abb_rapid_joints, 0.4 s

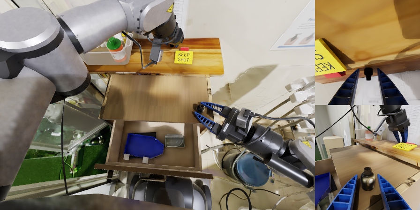R joints 9 -44 16 -102 39 -44 -25, 326 -106 -17, 49 87 -4, 87 -49 -1, 42. L joints -95 24 -80 -40 -93 -55 70, 617 17 16, 44 -16 -88, 34 94 0, 37. Camera 135 -10 444, 39 13 -91, 10 -99 -9
T_ROB_R: MoveAbsJ [8.6,-44.2,15.9,-101.6,38.6,-44.4,-24.6], vmax, fine, tool0;
T_ROB_R: g_MoveTo 41.9;
T_ROB_L: MoveAbsJ [-95.3,24.5,-80.1,-40.4,-93.4,-55.3,70.4], vmax, fine, tool0;
T_ROB_L: g_MoveTo 37.2;

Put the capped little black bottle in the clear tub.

T_ROB_R: g_MoveTo 29.3;
T_ROB_L: MoveAbsJ [-95.4,24.1,-80.0,-39.7,-93.1,-55.4,70.9], vmax, fine, tool0;
T_ROB_L: g_MoveTo 24.9;
